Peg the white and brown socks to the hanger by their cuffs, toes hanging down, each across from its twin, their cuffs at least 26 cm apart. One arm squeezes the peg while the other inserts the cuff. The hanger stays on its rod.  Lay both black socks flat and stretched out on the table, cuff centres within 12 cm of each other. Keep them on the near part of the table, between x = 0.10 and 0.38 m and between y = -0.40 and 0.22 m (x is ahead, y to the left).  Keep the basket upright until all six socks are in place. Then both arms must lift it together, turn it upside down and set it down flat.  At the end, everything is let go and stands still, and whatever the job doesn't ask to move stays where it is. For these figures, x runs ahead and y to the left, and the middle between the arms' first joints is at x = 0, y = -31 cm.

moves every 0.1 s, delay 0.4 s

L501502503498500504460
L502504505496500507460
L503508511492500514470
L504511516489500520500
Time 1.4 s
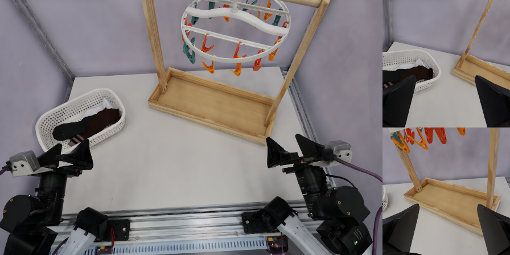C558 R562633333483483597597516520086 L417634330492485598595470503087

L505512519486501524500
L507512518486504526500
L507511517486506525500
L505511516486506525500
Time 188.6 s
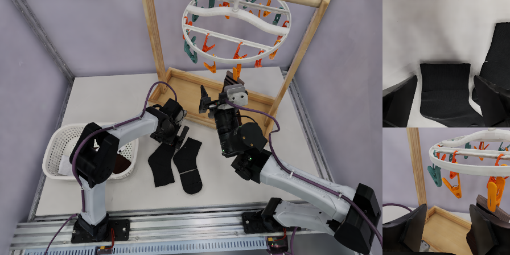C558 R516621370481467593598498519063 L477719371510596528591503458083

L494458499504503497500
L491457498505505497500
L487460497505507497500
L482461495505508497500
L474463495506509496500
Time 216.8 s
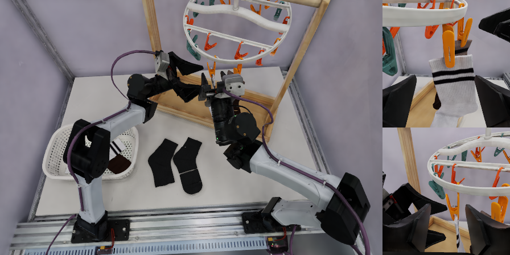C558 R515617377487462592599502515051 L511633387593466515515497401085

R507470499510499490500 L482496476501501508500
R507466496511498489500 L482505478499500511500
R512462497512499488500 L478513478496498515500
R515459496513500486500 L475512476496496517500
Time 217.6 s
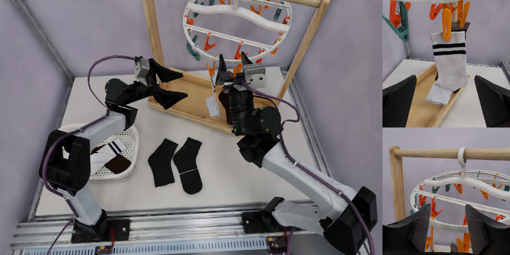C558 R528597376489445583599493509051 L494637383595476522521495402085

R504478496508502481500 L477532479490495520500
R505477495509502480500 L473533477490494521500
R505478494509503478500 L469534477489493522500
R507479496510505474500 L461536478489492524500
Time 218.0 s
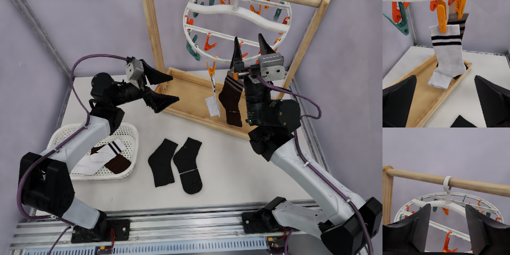C558 R536584375486435575598483503051 L487635377595490529529498404085

R507480495510506473500 L456531477490492524500
R499489497506503478500 L467524480493495518500
R497495500504502478500 L468527481492496517500
R496498502503503478500 L467530482491497517500
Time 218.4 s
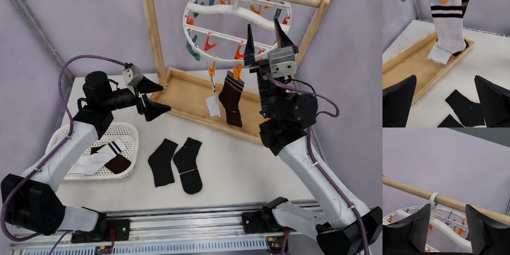C558 R541573373480428567595470495051 L480642373592510537538495408085

R498501505501503480500 L469525485493497515500
R500503507501504479500 L466523485493497515500
R498506509500504479500 L465524485493498514500
R499509511499504479500 L465522486493498513500
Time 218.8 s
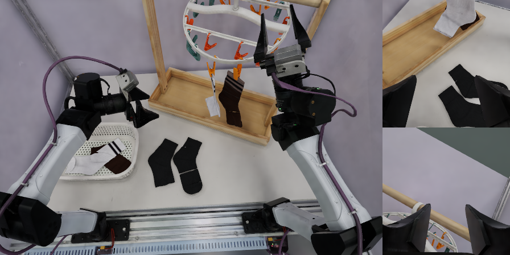C558 R545566371471426560588454486051 L469649370585530544547496412085

R499513514498504480500 L464524488493498513500
R499516517497504480500 L465528489492499512500
R500518519496504480500 L464530491492499512500
R502521521495503480500 L463532493491498512500
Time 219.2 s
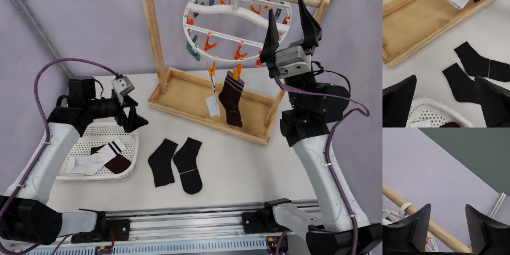C558 R548563369463427557579443479051 L460655369577543546553496415085

R503523522494503480500 L463532492491499512500
R504525522494503480500 L464529493492499512500
R501522519494501485500 L476520492494501508500
R502525519493501485500 L476520492494500508500
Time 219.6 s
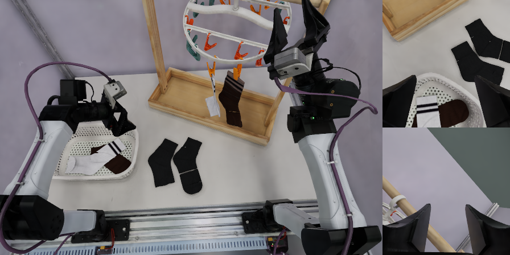C558 R550563371453433557566430472051 L446664368567557548560497420085

R505527521493501485500 L475521493493500508500
R509530523492502484500 L468525495492499510500
R507527521492501488500 L476520495493500507500
R508530521491500488500 L476521494493500507500
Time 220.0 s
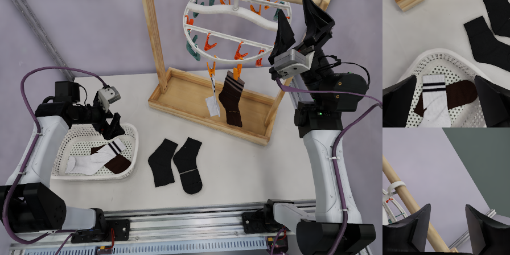C558 R552566374446441560553421470051 L435672368557568546564498424085

R510532520491500487500 L475520494494499507500
R515535522490501486500 L468523495493498509500
R511531520491500489500 L477519494494499506500
R512536521489499489500 L490512493495501503500
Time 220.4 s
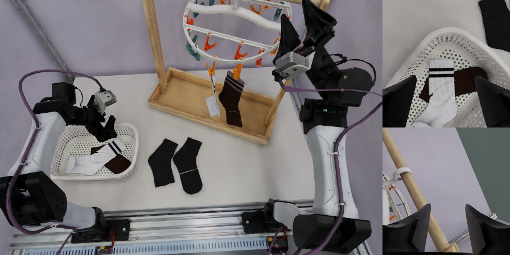C558 R555571378440450563541414471051 L425679369548576544568500426085

R516541521489498489500 L501503492498503500500
R520542521488499489500 L505500492498504499500
R523547521487498490500 L506500492498503498500
R522550519486497491500 L507500492498503498500
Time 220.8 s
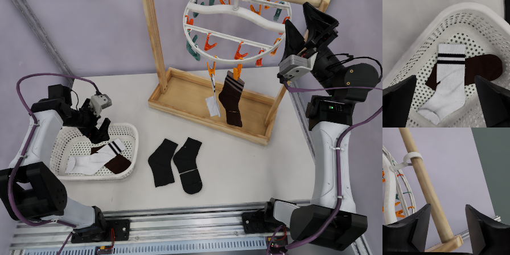C558 R559577382436460566530408474051 L416686369539582542571502430085

R522550516486496492500 L507499493499503497500
R517543514488497494500 L506499495499502497500
R514542512488496496500 L505499496500502497500
R512539510489496497500 L505498498
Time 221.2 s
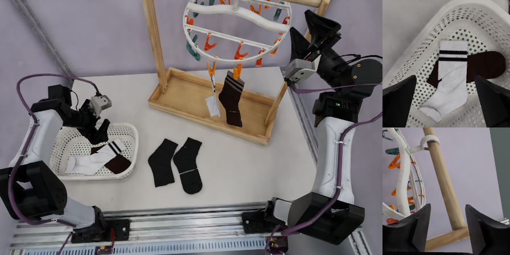C558 R566585386433471569520404479051 L415686368538583541571502429085

R513537508489497498500 L505498499
R513536509490497499500 L504498500
R511534509490497501500 L503499500
R510532508491497501500
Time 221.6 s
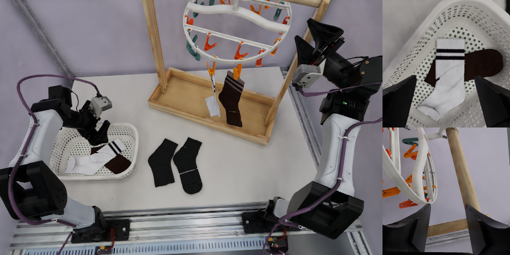C558 R571593388430481569512402485051 L415687367539584539570501428085

R509531508491498502500
R509530508491498502500
R509530508491498502500
R510531509491499502500
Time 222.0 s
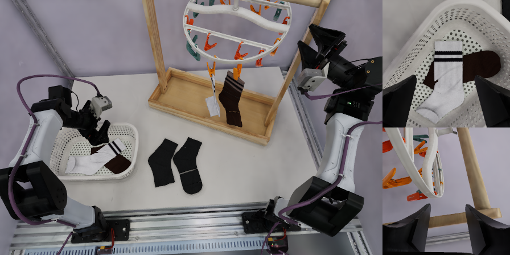C558 R574597389428486568509401489051 L416686367541583539569500428085

R508529509491499503500
R506526508492499503500
R504524507492499504500
R504523507492499504500
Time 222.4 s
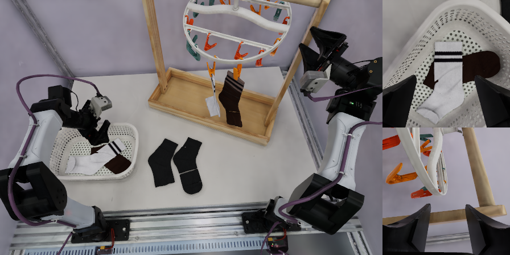C558 R576599389427488568507401490051 L416686367541582539569500427085

R504523508493500504500
R505522508493500504500
R504521507493500504500
R503516506495500503500
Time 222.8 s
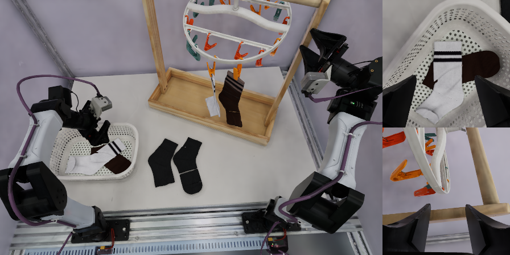C558 R577601389427489568506401491051 L417686367541583539569500427085

R502509503497500502500
R502505502
R502503502
R502502502
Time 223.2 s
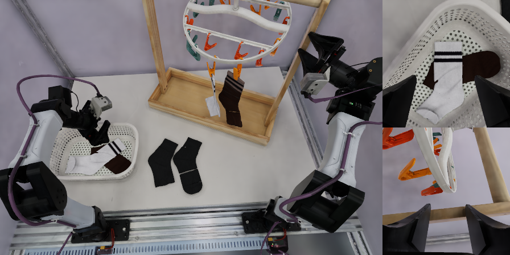C558 R577604390427491568508400495051 L417686367541582539569500427085

R502501502
R502501502
R502501502
R502501502
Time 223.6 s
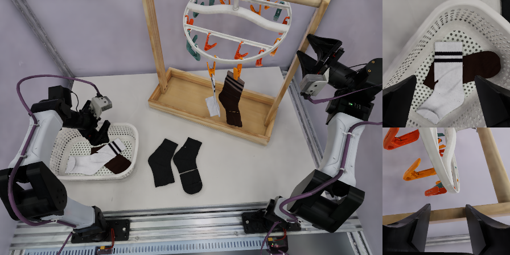C558 R577606390426492567508400497052 L416686367541582539569500427085

R502500501
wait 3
R498499505502502498490 L501509500498499503500
R496499510505504496490 L502518501496499505500
R492498517508506492492 L504532502493499508500
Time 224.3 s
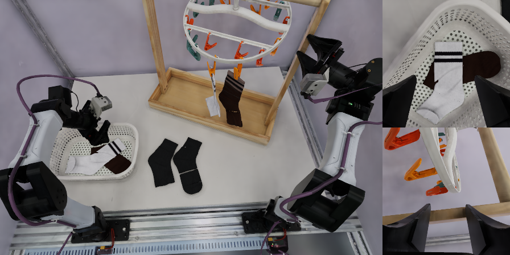C558 R577607391426492567509400498052 L416686367541582539569500427085

R488497523511508489500 L506541504492499511500
R488496522511507489500 L503540505492499511500
R489492520512507489500 L502542506492498512500
R492487516512507489500 L499538507493498512500
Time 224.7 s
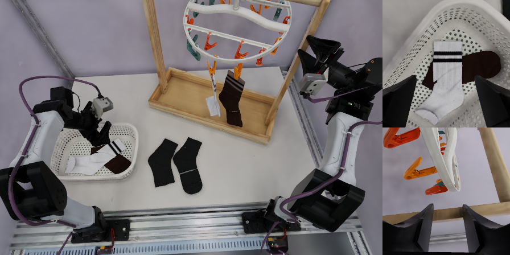C558 R578607392428492569508400496042 L417688367540584538569500427085

R492484515512506489500 L500537507494498511500
R493482510512505490500 L499529505495498509500
R491479509511503491500 L497517504497497506500
R489478508511503492500 L496508504499498505500
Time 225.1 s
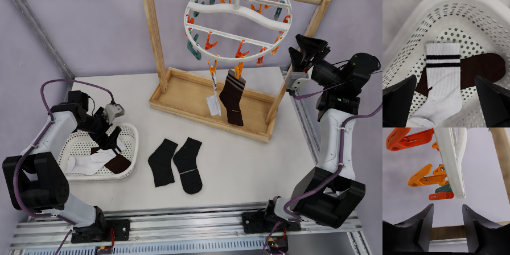C558 R574611398430493571503400493042 L420699367533589530568499426085

R487477509511502493500 L496504503500498503500
R489477506510501493500 L497504502499499503500
R490476503510500493500 L498504501
R490474501511500493500 L498505500499499503500
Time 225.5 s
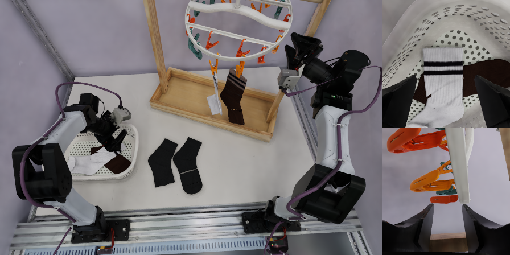C558 R572612403433494574500400491042 L421707368528593526568500427085

R488474502511500493500 L499504500
R486474502511499493500 L499503500
R485473502511498493500 L499503500
R486473500511498493500 L499502499
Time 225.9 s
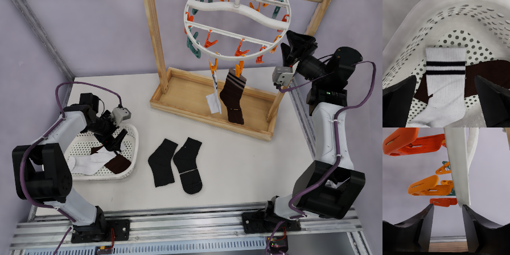C558 R570613407434494575499400492042 L420707368526593526569501428085

R488472497511498493500
R489472494511498494500
R489472493511497494500
R489472493511497494500
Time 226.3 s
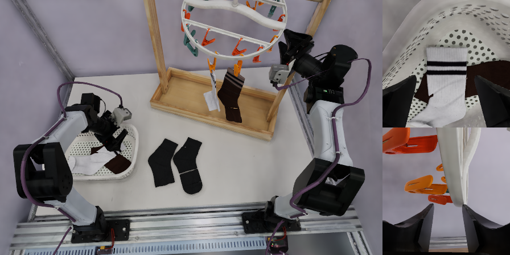C558 R569614409435495576499400492042 L420708368524593526569502428085

R489472493511497493500
R490473493511497494500
R491479493509497495500
R494489495505498497500
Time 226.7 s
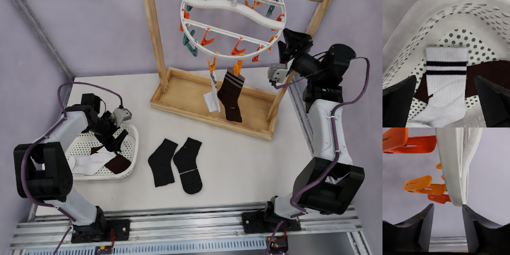C558 R569614410436495577498400492042 L420708368524594526569502428085

R495495496502498499500
R496497496
R497498496
R498498497
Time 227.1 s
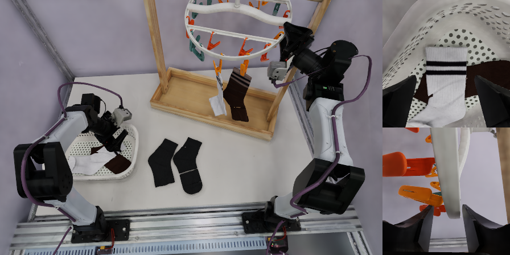C558 R567608409435491576494402483042 L420708368524594526569502428085

R499499497
R500499498
R500499498
hold
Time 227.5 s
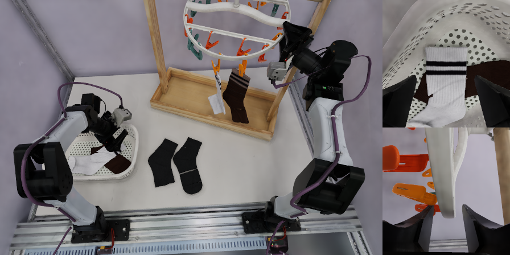C558 R567607409434491575493402482042 L420708368524594526569502428085

hold
R501502500
R501502501
R501502501
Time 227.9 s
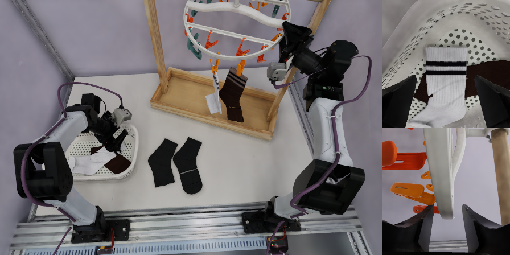C558 R566606408433491574493402481042 L420708368524594526569502428085

R501502501
R501502501
R501502501
R501502501
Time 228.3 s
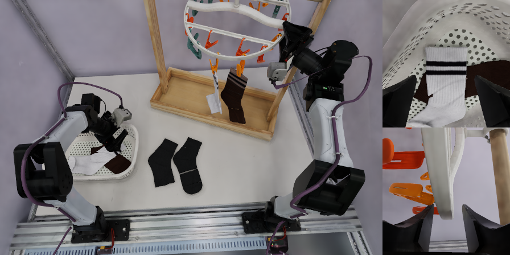C558 R566606408433490574493402481042 L420708368524594526569502428085

R501502501
R501502501499500500472
R501502501499500500472
R501502501499500500479
R501502501
R501502501
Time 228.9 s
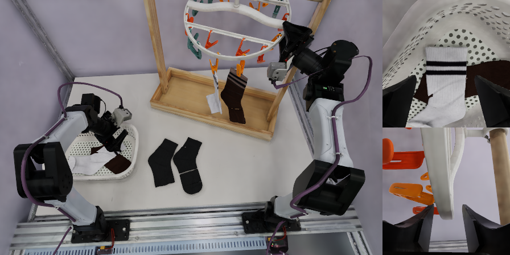C558 R566606408433490574493402481039 L420708368524594526569502428085

R501502501
R501502501
R501502501
R501502501
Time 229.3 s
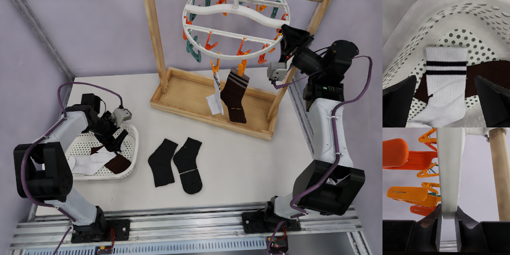C558 R566606408433490574493402481017 L420708368524594526569502428085

R501502501
R501502501
R501502501
R500502501
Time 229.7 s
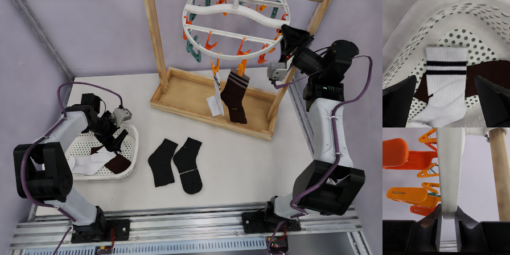C558 R566606408433491574493402481017 L420708368524594526569502428085

hold
R500502501
R501502501
R501502501
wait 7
R497501496500502500500
R494501492500504499500
R486502482499510499500
R479503472498515499500
R471503467497518499500
R469501467498520498508
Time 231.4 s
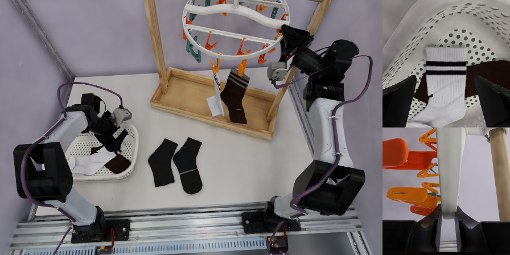C558 R566606408433491574493402482017 L420708368524593526569502428085

R470500472499521497500
R473501477499523497500
R476501483499525498500
R477500486500526498500
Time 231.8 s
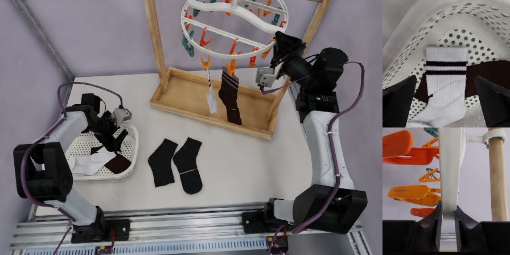C558 R559607400442494581491401486017 L420708368524593526569502428085

R478499489500527498500
R480497491501529498500
R481496496500529499500
R480495500500529500500
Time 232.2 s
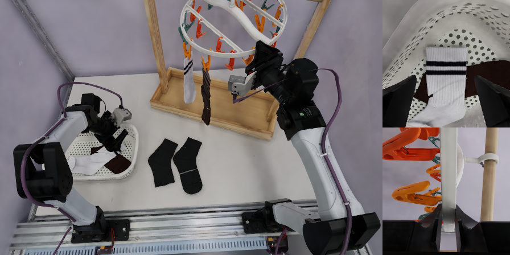C558 R546608392451498587488401491016 L420708368524593526569502428085

R480493503500529501500
R480491505501528502500
R479489507502527503500
R479489509502526505500
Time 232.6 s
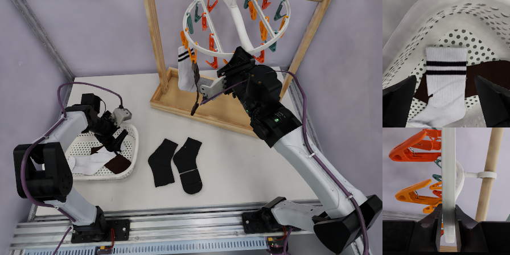C558 R531610389470502595481402497017 L420708368524593526569502428085

R479488512503525506500
R481487512503523506500
R489487508504518506500
R494488506503516506500
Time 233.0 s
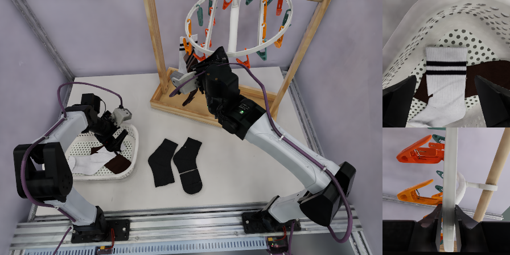C558 R522611392489506599477403503017 L420708368524593526569502428085

R497488504503513506500
R496487504504512507500
R497489504504510506500
R499490502504509506500
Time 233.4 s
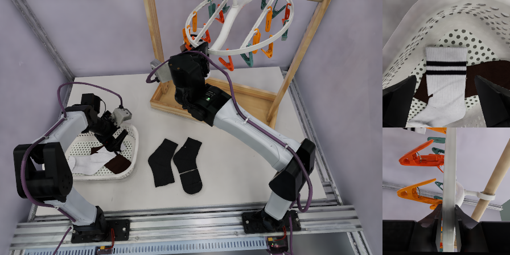C558 R511612398510507599477403509017 L420708368524593526569502428085

R500489500504507506500
R500489500504506506500
R500489500504506506500
R499489501504506506500
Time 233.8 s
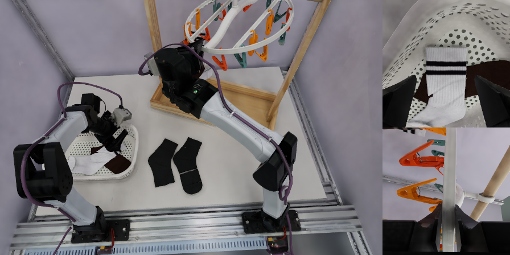C558 R509611401519508598478403512017 L420708368524593526569502428085

R499490502504506505500
R501490499504505505500
R503491497504503504500
R504491495504502505500
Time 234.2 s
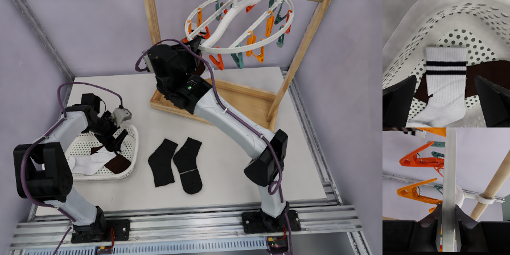C558 R507611402523508597479403513017 L420708368524593526569502428085

R504490495504502505500
R504490495504502505500
R504490495504502505500
R504490496504502505500
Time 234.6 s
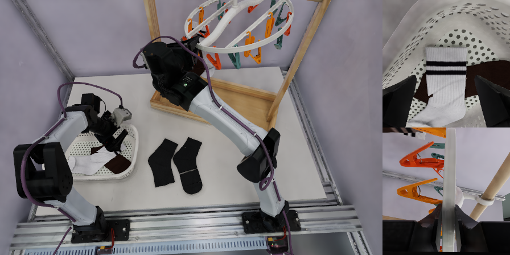C558 R506611404526508596480403513017 L420708368524593526569502428085

R503491496504502505500
R503491496504502504500
R503492497503501503500
R503494498502501502500
R503495499
R502496499
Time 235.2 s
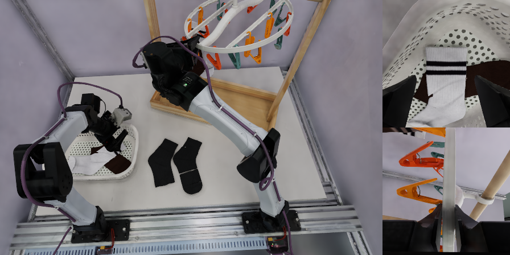C558 R506610403526507596481403513017 L420708368524593526569502428085

R502496500
R501498500
hold
hold
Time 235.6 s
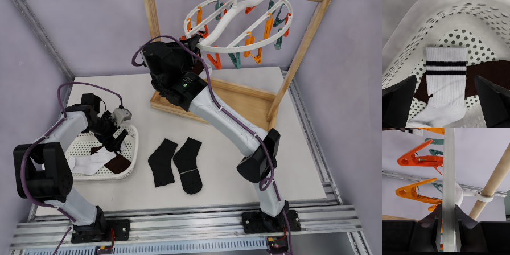C558 R507610402527506596483402511017 L420708368524593526569502428085

hold
R500500500500499500540
R500500500500499500540
R500500500500499500532
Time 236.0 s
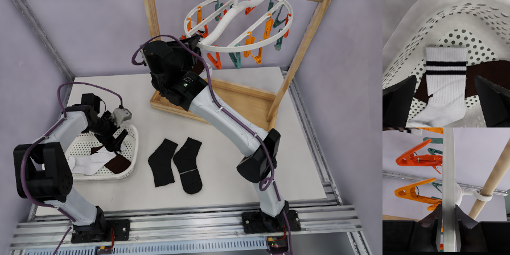C558 R507609402528506596484402511016 L420708368524593526569502428085

hold
hold
hold
R499503500
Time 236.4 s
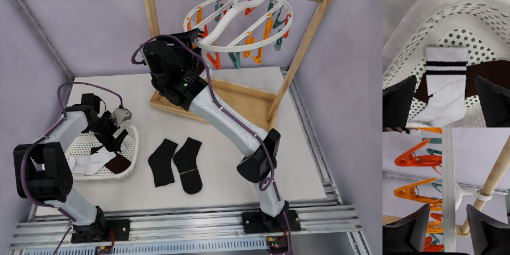C558 R507609402528505596485402510056 L420708368524593526569502428085

R498504501
R497504502
R494504495
R492503487
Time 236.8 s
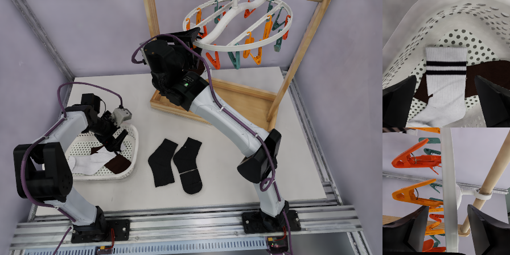C558 R507608402528505596486401509057 L420708368524593526569502428085

R488503473
R485500460
R490497464
R497495468502501506500
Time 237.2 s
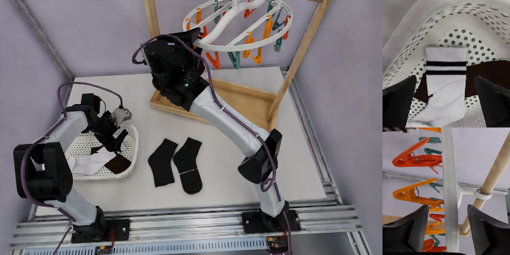C558 R507608402527506596485402510057 L420708368524593526569502428085

R504496473503501509500
R508497478504499513500
R509496481505496518500
R508492485507493523500
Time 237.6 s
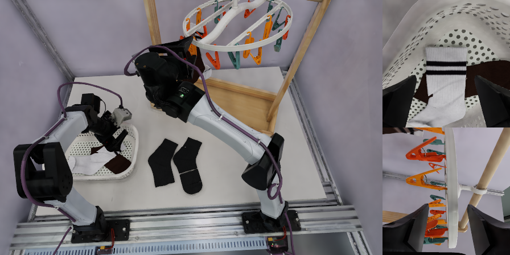C558 R502608392523506597484402509057 L420708368524593526569502428085

R507490489508491527500
R505491492508490528500
R503492494508489529500
R504495496508489529500
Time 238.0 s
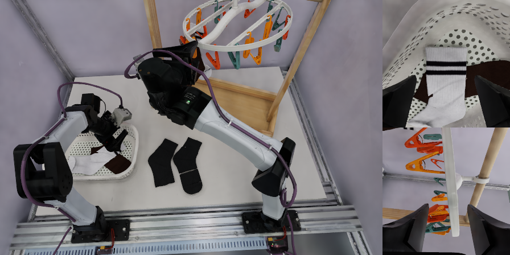C558 R505607386521505598494400507057 L420708368524593526569502428085

R504496497508489529500
R506496498508489529500
R508494499508490530500
R509495499507490530500
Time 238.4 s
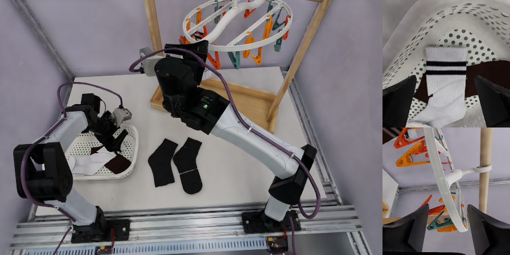C558 R509603382513503599518402501057 L420708368524593526569502428085

R509495498507489530500
R509497498507489530500
R510499499507489529500
R510499499507489529500
